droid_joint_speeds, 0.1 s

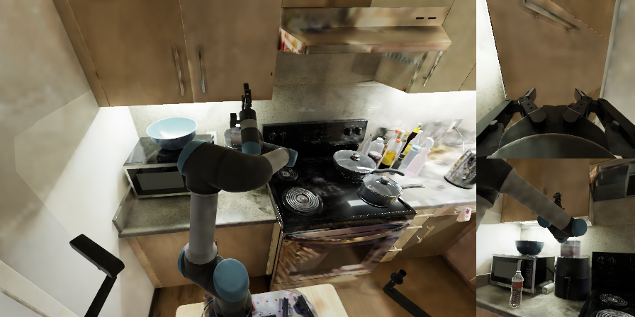R joints -218 -76 99 -249 -63 -65, 583 -148 667, 77 -3 64, -64 2 77, 85. Camera -300 23 935, 80 -13 -58, -16 -99 0

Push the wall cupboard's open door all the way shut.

done
